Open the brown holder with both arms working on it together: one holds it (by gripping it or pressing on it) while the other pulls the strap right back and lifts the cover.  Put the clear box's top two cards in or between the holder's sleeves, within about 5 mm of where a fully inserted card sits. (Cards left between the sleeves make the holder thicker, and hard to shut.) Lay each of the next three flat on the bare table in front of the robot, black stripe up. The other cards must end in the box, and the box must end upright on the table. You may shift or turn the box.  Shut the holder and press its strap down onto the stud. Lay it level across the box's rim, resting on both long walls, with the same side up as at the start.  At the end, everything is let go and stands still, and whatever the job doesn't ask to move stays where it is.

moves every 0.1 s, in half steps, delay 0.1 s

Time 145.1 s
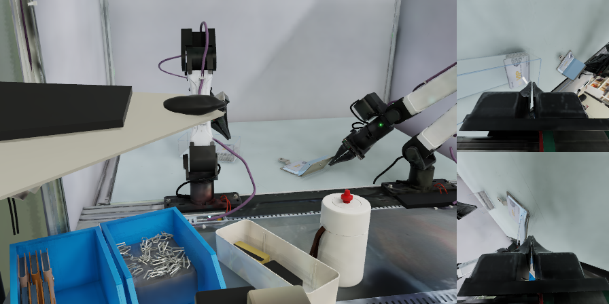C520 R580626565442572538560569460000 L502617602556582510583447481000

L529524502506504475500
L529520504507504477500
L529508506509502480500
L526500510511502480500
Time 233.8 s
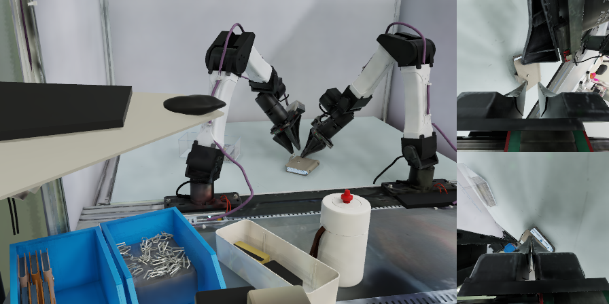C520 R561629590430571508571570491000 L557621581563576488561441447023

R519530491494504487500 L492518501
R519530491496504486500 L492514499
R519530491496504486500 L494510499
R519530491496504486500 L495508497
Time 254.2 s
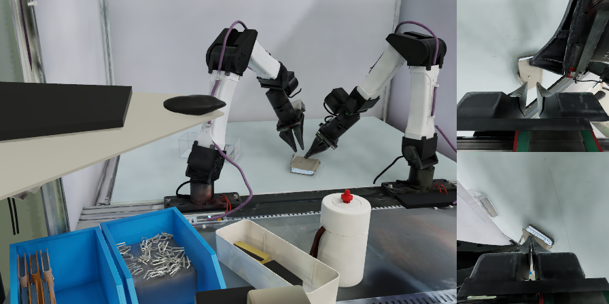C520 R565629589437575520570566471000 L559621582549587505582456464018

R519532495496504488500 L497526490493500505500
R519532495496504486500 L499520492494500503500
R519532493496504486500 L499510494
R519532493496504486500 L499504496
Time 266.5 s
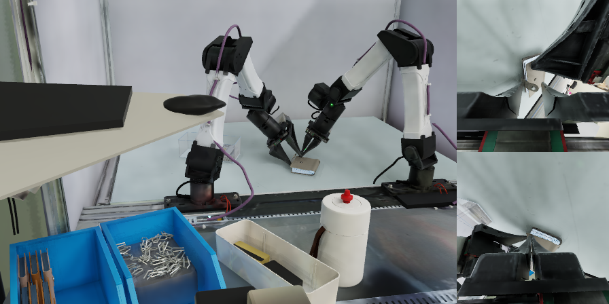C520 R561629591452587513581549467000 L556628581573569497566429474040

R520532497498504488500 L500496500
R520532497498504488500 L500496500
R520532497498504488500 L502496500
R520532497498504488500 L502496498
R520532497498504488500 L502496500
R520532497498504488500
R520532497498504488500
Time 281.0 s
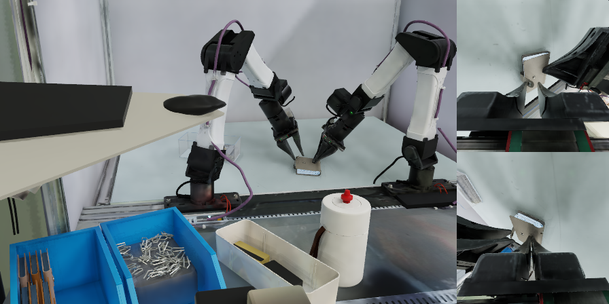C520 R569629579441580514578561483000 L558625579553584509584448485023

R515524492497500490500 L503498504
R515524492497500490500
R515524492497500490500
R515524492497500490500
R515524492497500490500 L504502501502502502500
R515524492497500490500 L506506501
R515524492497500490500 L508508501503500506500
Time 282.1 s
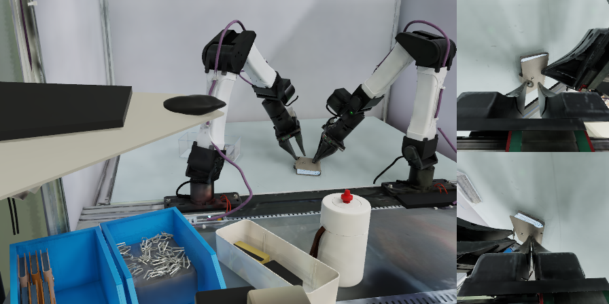C520 R569629579441580513578561483000 L559625579551585511585451484023

R515524492497500490500 L502512500
R515524492499500490500 L500510500
R515524492499500490500 L500510500
R515524492497500490500 L500510500
R515524492497500490500 L500510500
R515524492497500490500 L500510500
R515524492499500490500 L500510500
R515524492497500490500 L502510500
R515524492497500490500 L502508500
R515524492499500490500 L502508500
R515524492496500488500 L502508500
R515524492497502490500 L502508500
R515524492499502490500 L502512500
R515524492499500490500 L500516500499500504500
R515524492497500490500 L500520500499500506500
R515524492496502488500 L500522500499500508500
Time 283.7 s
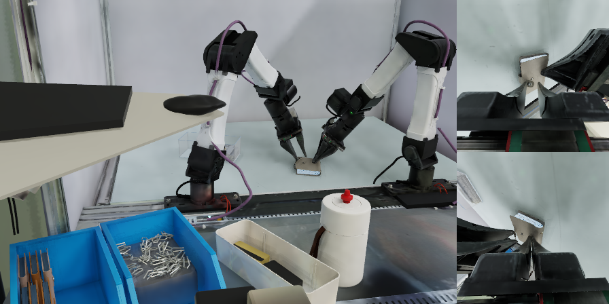C520 R569629579441580513578561483000 L560626579550586510586452484023

R515524492496502488500 L500526500501500508500
R515524492499500490500 L500530498501500508500
R515524492499500490500 L498530498501500508500
R515524492499500490500 L498528500501500506500
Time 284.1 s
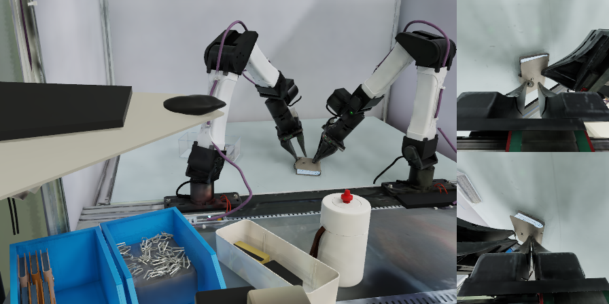C520 R569629579441580513578561483000 L560626579548587510587453484023

R515524492499500490500 L498528500501500506500
R515524492497502490500 L498528498501500506500
R515524492497502490500 L498528498501500506500
R515524492497502490500 L498528500501500506500
R515524492499500490500 L498528500
R515524492499500490500 L498528500
R515524492497502490500 L498528498
R515524492497502490500 L498528500
R515524492499500490500 L498528498
R515524492499502490500 L498528498
R515524492497502490500 L498528500
R515524492497500490500 L498530498502502516500
R515524492497500490500 L499530496503502524500
R515524492499500490500 L502530498505502532500
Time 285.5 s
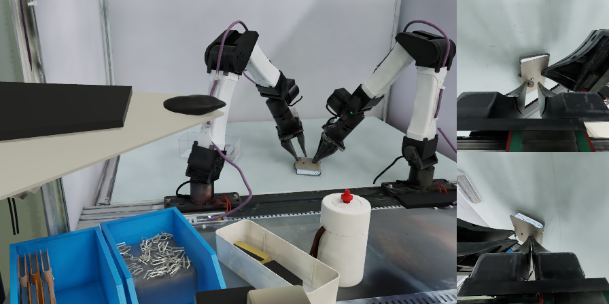C520 R569629579441580513578561483000 L560626579546588510588456484023

R515524492499500490500 L504528497507502533500
R515524492499500490500 L503558495504502528500
R515524492497502490500 L505586493501500522500
R515522492499502490500 L505588493498500512500
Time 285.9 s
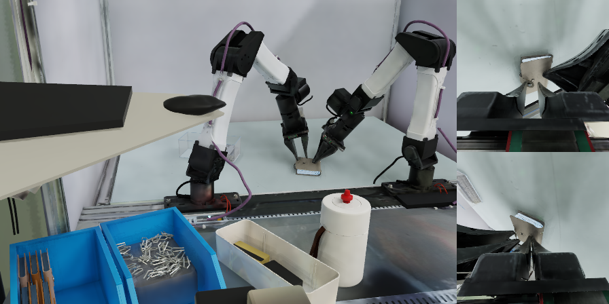C520 R569629579441580513578560483000 L560626579533593513593469482023

R515524492499500490500 L506616487496500513500
R515522492499500490500 L506636483494502513500
R515522492499500490500 L506636483494502513500
R515524492499500490500 L506636483494502513500
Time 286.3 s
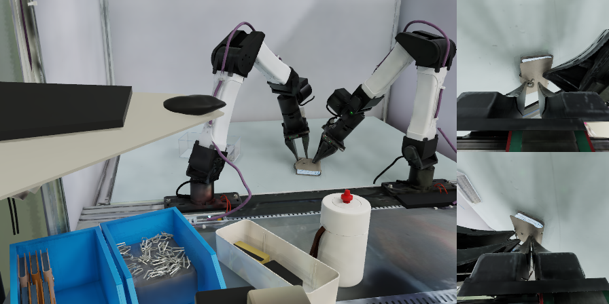C520 R569629579441580513578560483000 L560626579532594514594471482023

R515522492499500490500 L506634483494502511500
R515522492499500490500 L506634483494502511500
R515522492499500490500 L506598489495500507500
R515522492499500490500 L505562495496500503500
R515524492499500490500 L504536497498500500500
R515522492499500490500 L502512500500500498500
R515522492499500490500 L502518500
R515524492499500490500 L502522498
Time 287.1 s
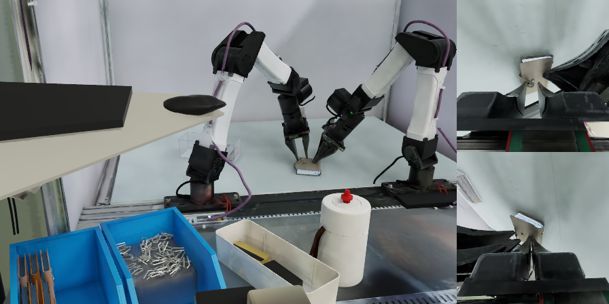C520 R569629579441580513578560483000 L560626579531594514594471482023

R515524492499500490500 L502522500
R515522492499500490500 L502522500
R515522492499500490500 L502522500
R515522492499500490500 L502522500
R515522492499500490500 L502522500
R515522492499500490500 L502522500
R515522492499500490500 L502522500
R515522492499500490500 L502522500
R515522492499500490500 L502522500
R515522492499500490500 L502522500
R515522492499500490500 L502522500
R511504494499500494500 L502518498
R510486499500500500500 L500516498
R527476494505492495500 L500516498
R547468487511482490500 L502516498
R552464484518468485500 L500516498
R545460487524460486500 L500516498
R533458491528452486500 L500516498
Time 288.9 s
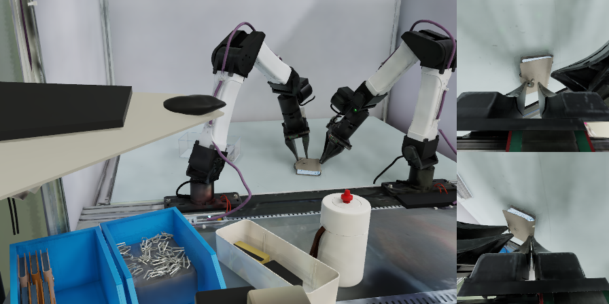C520 R575629577446583512583555491000 L560626579531594514594471482023

R529460494530448487500 L500516498
R527460492532448487500 L500516498
R529462490532446487500 L500516498
R526462486530446487500 L500516498
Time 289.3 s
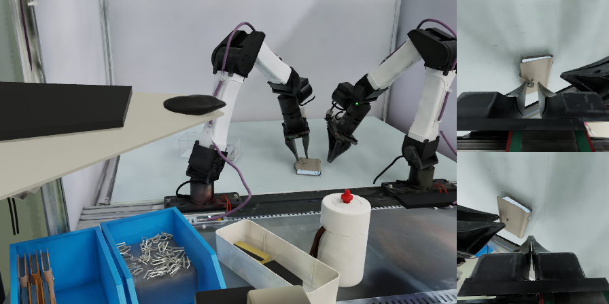C520 R581627575452587509587547516000 L560626579531594514594471482023

R524462486531444489500 L500516498
R520464485531444489500 L500516498
R520466483531444489500 L500516498
R520466483531444489500 L500516498
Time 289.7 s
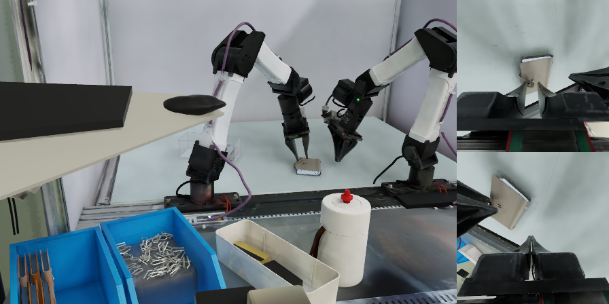C520 R586625572457590508583536542000 L560626579531594514594471482023

R518468483529444490500 L500516498
R518468485529444490500 L500516498
R518470485529444490500 L500516498
R518470485527444490500 L500516498
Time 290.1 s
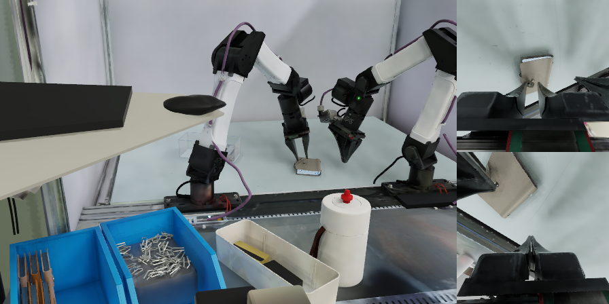C520 R589624568463593507571523566000 L560626579531594514594471482023

R518470483527446492500 L500516498
R513474480525446490500 L500516498
R510476474525446490500 L500516498
R504482471523446489500 L500516498
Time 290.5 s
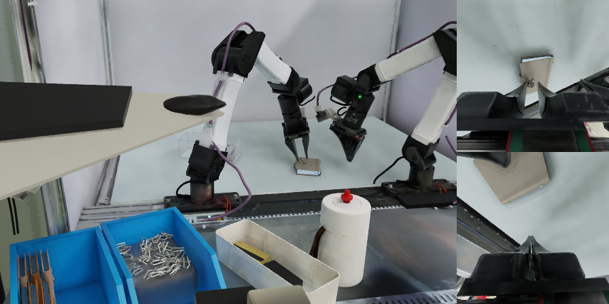C520 R592623565468594508552510585000 L560626579531594514594471482023

R500484470522446487500 L500516498
R494488473520448487500 L500516498
R488490475520448487500 L502516498
R481490483518450487500 L500516498
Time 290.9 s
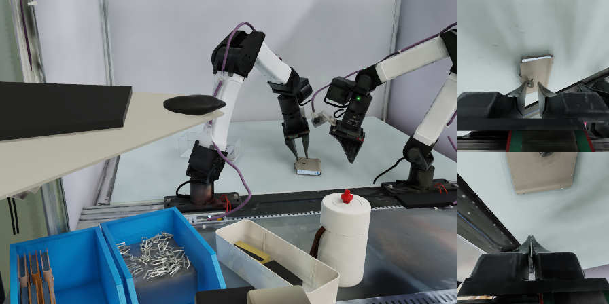C520 R591622560473596509526498597000 L560626579531594514594471482023

R478488485518450487500 L500516498
R472488490518452487500 L500516498
R465484495519450489500 L500516498
R462482500519450491500 L500516498
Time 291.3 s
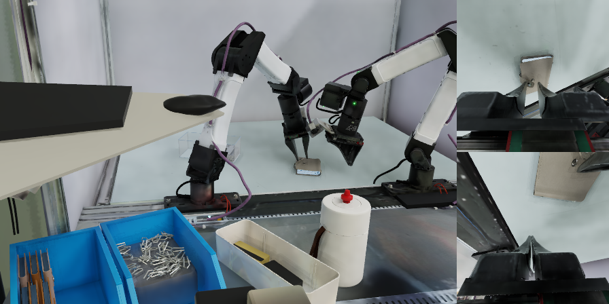C520 R589623557480597510499490599000 L560626579531594514594471482023

R462484504519450489500 L500516498
R462484506517450489500 L500516498
R461484508517448489500 L500516498
R461484510517448489500 L500516498
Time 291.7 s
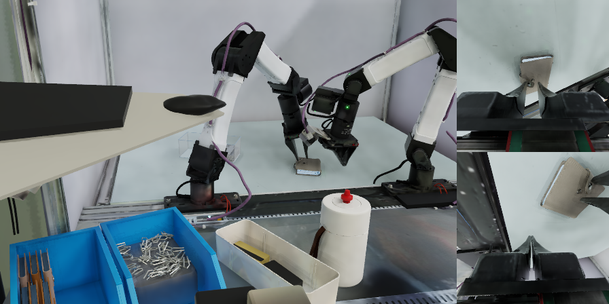C520 R585623556485598513473483595000 L560626579531594514594471482023

R461484510516446487500 L500516498
R461484510516446487500 L500516498
R459484510514446486500 L500516498
R461484510514446486500 L500516498
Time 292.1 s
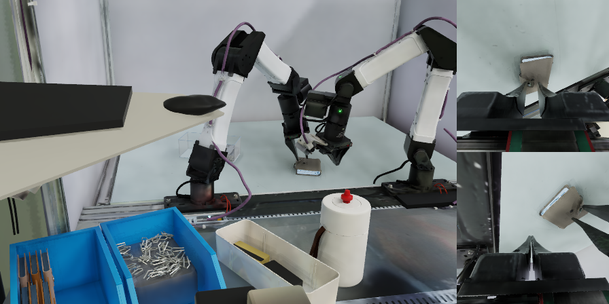C520 R580624557489598517448480583000 L560626579531594514594471482023

R461484510514446486500 L500516498
R463484509514444486500 L500516498
R463484509512444484500 L500516498
R463484509512444484500 L500516498
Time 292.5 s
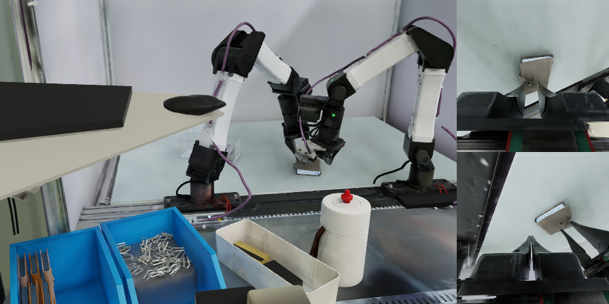C520 R575624559493598521427481565000 L560626579531594514594471482023

R461484508512444484500 L500516498
R451486509512450486500 L500516498
R439488511510454486500 L500516498
R436492518507470491500 L500516498
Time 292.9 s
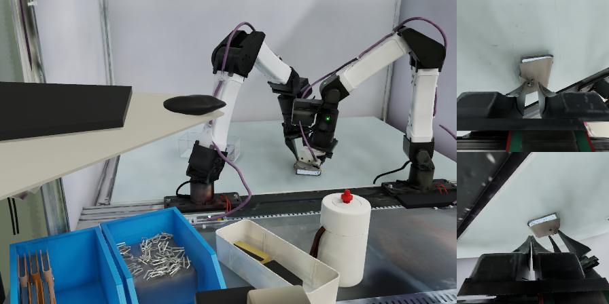C520 R569625560495597525411485543000 L560626579531594514594471482023

R444494520503482495500 L500516498
R457494521502490500500 L500516498
R464492517501494504500 L500516498
R468492519 L500516498
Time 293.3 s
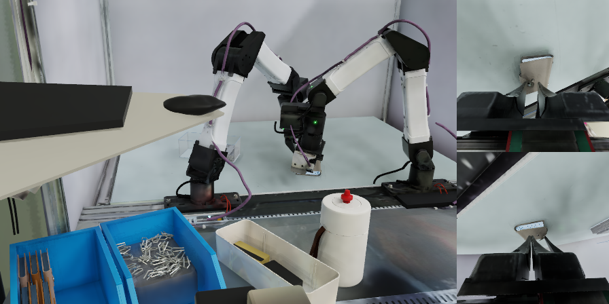C520 R562626562498596526406489533000 L560626579531594514594471482023

R470490519 L500516498
R470490517 L500516498
R470490515499502506500 L500516498
R471490512499502506500 L500516498
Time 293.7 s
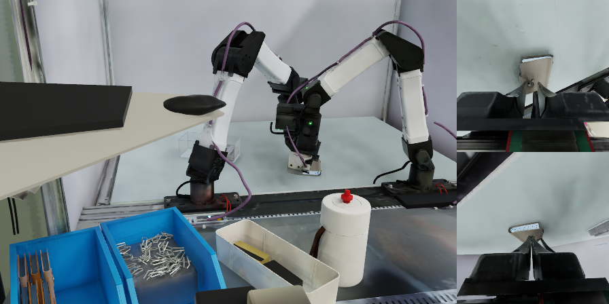C520 R559628564498596526406489532000 L560626579531594514594471482023

R475490512499502506500 L500516498
R481488509499502506500 L500516498
R485484508499502506500 L500516498
R487484506499502506500 L500516498
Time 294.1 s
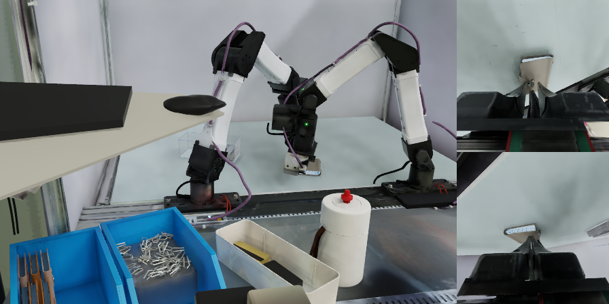C520 R557628565498596526406490532000 L560626579531594514594471482023

R487484506499502506500 L500516498
R489486506 L502516498
R489486506 L500516498
R491486505 L500516498
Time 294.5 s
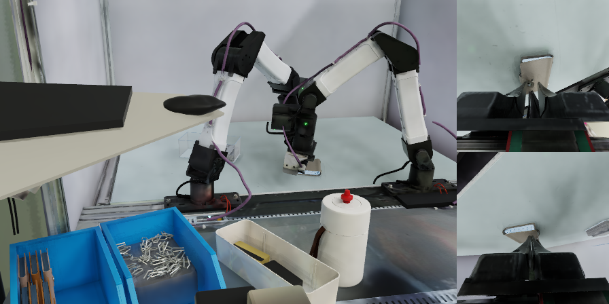C520 R557628565497596526406489532000 L560626579531594514594471482023

R496490501 L500516498
R500494498 L500516498
R499496496 L500516498
R499496496 L500516498
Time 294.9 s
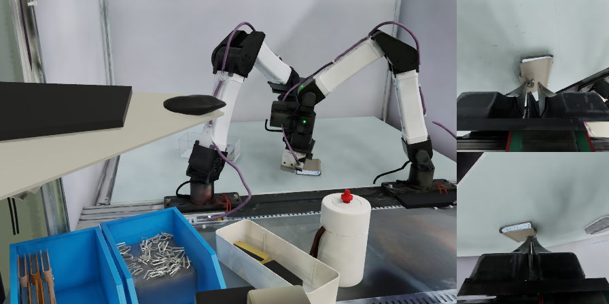C520 R555627566496596527406487533000 L560626579531594514594471482023

R499496496 L500516498
R500496498 L500516498
R500496498 L500516498
R500496498 L500516498
R500496500 L500516498
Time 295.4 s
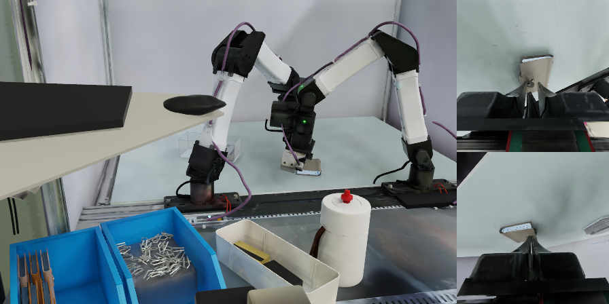C520 R555627566496596526406487533000 L560626579531594514594471482023

R500496500 L500516498
R500496500 L500516498
R498504500 L500516498
R498514502 L500516498
R498518502 L500516498
R502522502 L500516498
R506528499 L500516498
R510534497497500494500 L500516498
R514540496495500493500 L500516498
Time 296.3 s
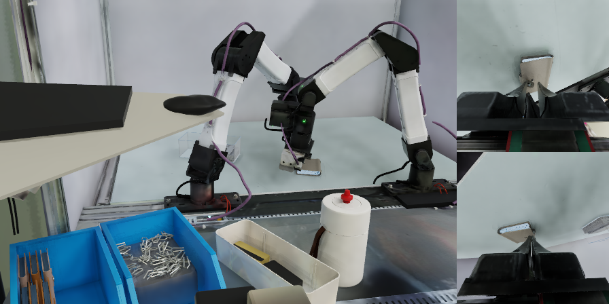C520 R554627566494596526407485533000 L560626579531594514594471482023

R518544495495500491500 L500516498
R519550495495500491500 L500516498
R522552497494500489500 L500516498
R520550497494500489500 L500516498
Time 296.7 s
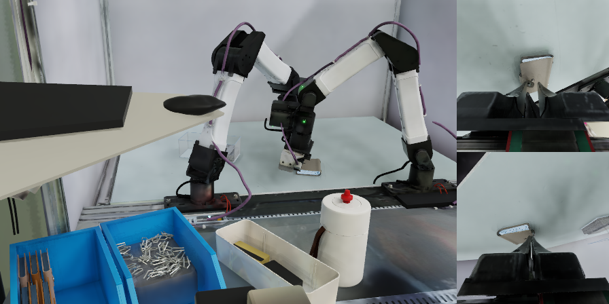C520 R554628566493596525407484533000 L560626579531594514594471482023

R518544497496500488500 L500516498
R518540497497500490500 L500516498
R520538497499500490500 L500516498
R520538497499500490500 L500516498
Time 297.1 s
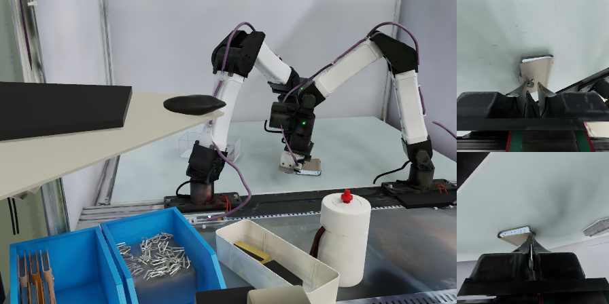C520 R554629565493597524407485533000 L560626579531594514594471482023

R520538499498500488500 L500516498
R520534499499500490500 L500516498
R518532499499500490500 L500516498
R518532497499500490500 L500516498
R518532499499500490500 L500516498
R518532499497500490500 L500516498
R518532497497500490500 L500516498
R518532497497500490500 L500516498
R518532497497500490500 L500516498
R518532499497500490500 L500516498
R518532499497500490500 L500516498
R518532497497500490500 L500516498
R530558487488502486500 L504514499
R543582477479502479500 L508514501499500496500
R556608468470504474500 L512512500
R558608467470504474500 L512512500
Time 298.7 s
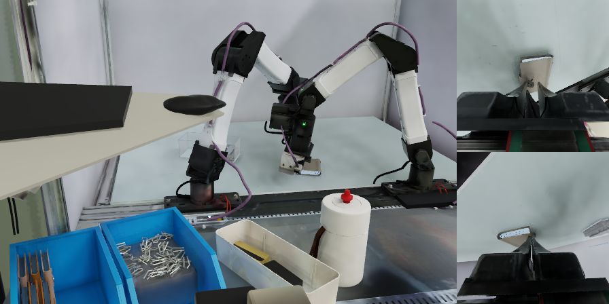C520 R554630565493597525407485532000 L560627579531594514594471482023

R573626459463506469500 L516512500499500494500
R569620460463506471500 L514512500499500494500
R569618460463506471500 L514510500499502494500
R585640449457508466500 L516510500499502492500
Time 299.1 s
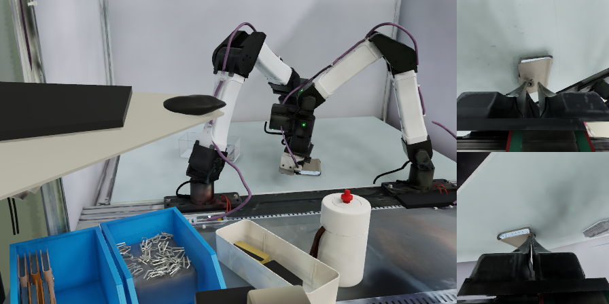C520 R554630565493597525406485532000 L561627579532594514594471482023

R585640449457508466500 L516510500499502492500
R586640451457508466500 L516510500499502492500
R586640451457508466500 L516510500499502492500
R585640449457508466500 L516510500499502492500
R586640451457508466500 L516510500499502492500
R586640451457508466500 L516510500499502492500
R586640451457508466500 L516510500499502492500
R586640451457508466500 L516510500499502492500
R586640451457508466500 L516510500499502492500
R586640451457508466500 L516510500499502492500
R586640451457508466500 L516510500499502494500
R586640451457508466500 L516510500499502494500
R586640451457508466500 L516508500499502492500
R500500500500500500500 L500500500500500500500
hold
R504504499
R510512497
R510512497
R513522494495502493500 L500498498
R517530491493502491500 L500496498
R519534491491502491500 L500494498
R521540489490502489500 L500494498
R523542489488502490500 L500494498
R523542489488502490500 L502492498
R523540489490502489500 L502490498
R523540489490502489500 L504490497
R523540489488502490500 L506490497
R523542489488502490500 L510490497
R523540489490502489500 L512490496
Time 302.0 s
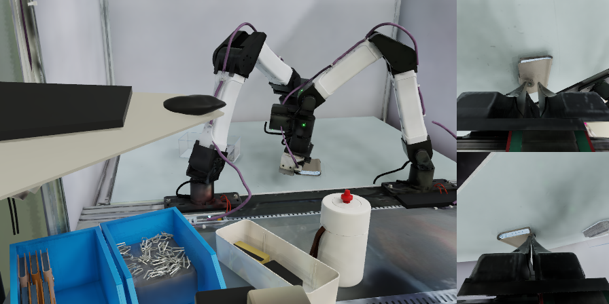C520 R554630565493597525406485532000 L561627579531594514594472482023

R523540489490502489500 L514490496
R523540489488502490500 L516490496
R523540489488502490500 L516490496497500494500
R523540489490502489500 L516490496499500492500
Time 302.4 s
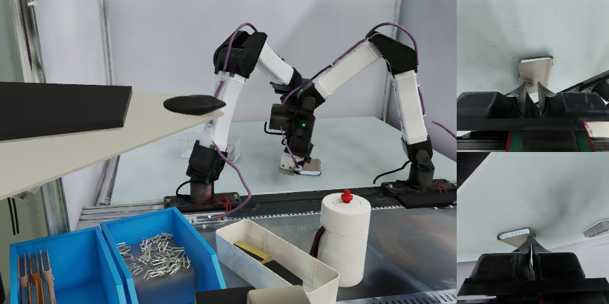C520 R554630565493597525406485532000 L561627579529595514595473482023

R523540489490502489500 L514490496499500492500
R523540489488502490500 L514490496499500492500
R523540489488502490500 L516490496499500492500
R523540489488502490500 L514490496499500492500
R523542489488502490500 L514490496499500492500
R523540489488502490500 L514492496499500492500
R523540489490502489500 L514492496499500492500
R523540489488502490500 L514492496499500492500
R523540489488502490500 L514492496499500492500
R523540489488502490500 L514492496499502492500
R523540489488502490500 L514492496499502492500
R500500500500500500500 L500500500500500500500
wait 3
R504508497 L500498500500500498500
R506512497495500497500 L500496500499500496500
R507518495495500497500 L500492500499502494500
R509520495495500495500 L500492500499502492500
R509520495495500495500 L500490500499502494500
R509520495495500495500 L502486498499502494500
R509520495495500495500 L500486500499502494500
R509520495495500495500 L500486498499502494500
R509520495495500495500 L500486498499502494500
R509520495495500495500 L500486500499502494500
R509520495495500495500 L500486500499502494500
R509520495495500495500 L500486498499502494500
R509520495495500495500 L502486498499502494500
R509520495495500495500 L500486500499502494500
R509520495495500495500 L500486500499502494500
R509520495495500495500 L500486498499502494500
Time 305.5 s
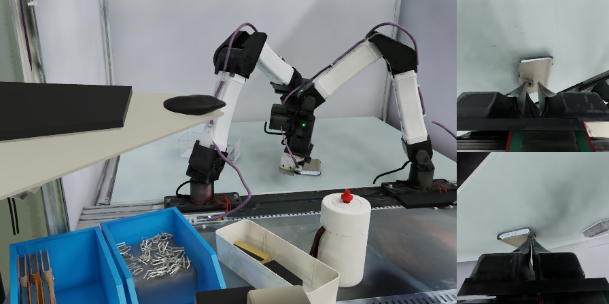C520 R554630565493597525406485532000 L561627579529595514595473483023

R509520495495500495500 L500488498
R509520495495500495500 L500490498
R509520495495500495500 L494494501
R509520495493500495500 L490498501
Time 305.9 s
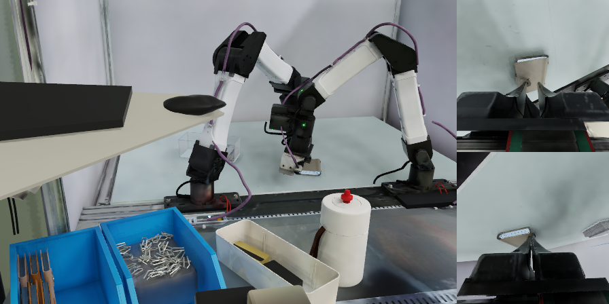C520 R554630565493597525406485532000 L563626579533593513593469482023

R509520495493500495500 L490498501
R509520495493500495500 L490498501
R509520495493500495500 L492500501
R509520495493500495500 L492500501
R507520495493500495500 L494502501
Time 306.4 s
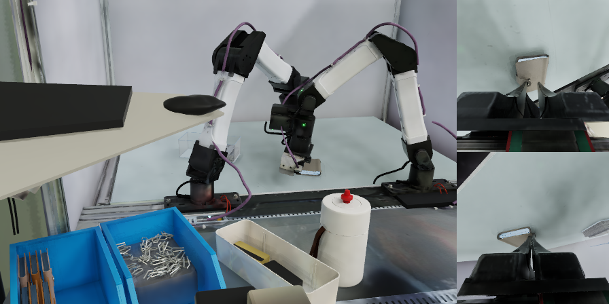C520 R554630566493597525406485532000 L562625579533593513593469482023

R509522495493500495500 L496502501
R509522495493500495500 L496504499
R509522495493500495500 L498504498
R507522495493500495500 L498504500
R509522495493500495500 L498504500
R509522495493500495500 L498504500
R509522495493500495500 L498504500
R507522495493500495500 L498504498
R507522495493500495500 L498504498
R507522495493500495500 L498504500
R509526495493502495500 L502504498
R511530492491502493500 L506504497
R511530492491502493500 L508504497
R511530492491502493500 L510504497
R511530492491502493500 L510504497
R511530492491502493500 L510504499
R511530492491502493500 L510504499
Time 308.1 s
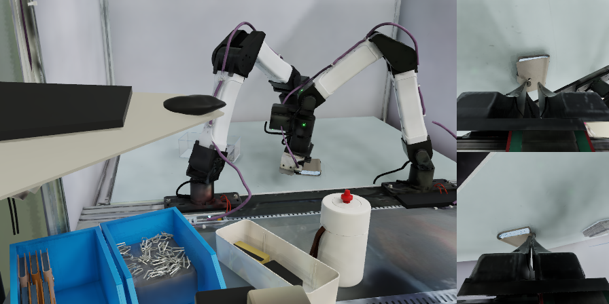C520 R554630566493597525406485532000 L562625579532594514594470482023

R511530492491502493500 L510504499
R511530492491502493500 L510504499
R511530492491502493500 L510504497
R511530492491502493500 L510504499
R511530492491502493500 L508504499
R511530492491502493500 L508504499
R511530492491500493500 L508502499
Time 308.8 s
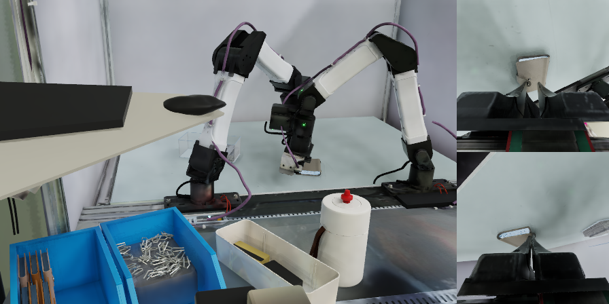C520 R554630566493597525406485532000 L562625579531594514594471482023

R511530492491502493500 L506502499
R511530492491502493500 L506500499
R511530492491502493500 L506500499
R511530492491502493500 L504500499
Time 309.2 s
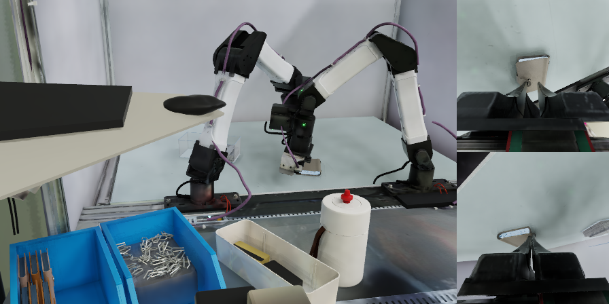C520 R554630566493597525406485532000 L562626579531594514594472482023

R511530492491502493500 L504500499
R511530492491502493500 L504500499
R511530492491502493500 L504500499
R511530492491502493500 L504500499
R511530492491502493500 L504500499
R511530492491502493500 L504500499
R511530492491502493500 L498502500
R511530492491502493500 L492502501
R511530492491502493500 L490504501
R511530492491502493500 L486506502
R511530492491502493500 L482510503
R511530492491502493500 L482512503
R511530492491502493500 L482514503
R511530492491502493500 L482514503
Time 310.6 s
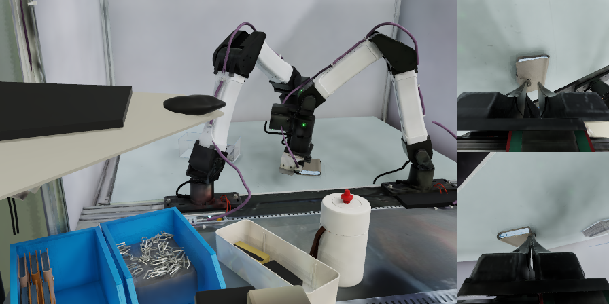C520 R554630566493597525406485532000 L562626579533594513594470483023

R511530492491502493500 L482514503
R511530492491502493500 L480514503
R511530492491502493500 L480514503
R511530492491502493500 L480514503
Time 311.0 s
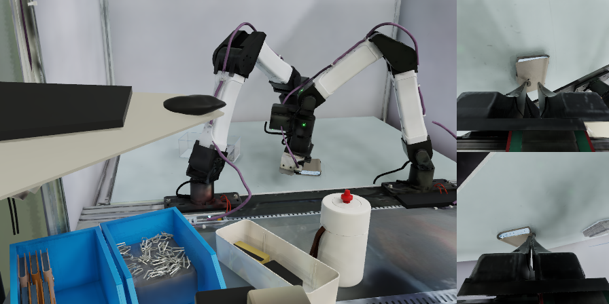C520 R554630566493597525406485532000 L562626579533594512594469483023

R511530492491502493500 L480514503
R511530492491502493500 L480514503505502503500
R511530492491502493500 L480514503505502503500
R511530492491502493500 L480514503505502503500
R511530492491502493500 L480514503505502503500
R511530492491502493500 L480514503505502503500
R511530492491502493500 L480514503505502503500
R511530492491502493500 L480514503505502503500
R511530492491502493500 L488504502505502505500
R511530492491502493500 L496496501505502505500
R511530492491502493500 L490496501505502505505
R511530492491502493500 L486494502505502505505
